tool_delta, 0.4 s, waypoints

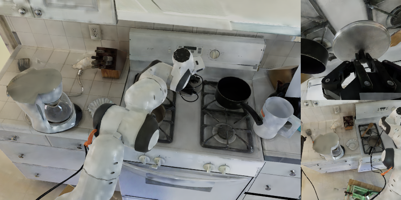R 212 1045 948, 23 89 40, -87 0 49, 22. Camera 1201, 1 79 61, 100 -1 0

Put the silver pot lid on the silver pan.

R560526476500500500478
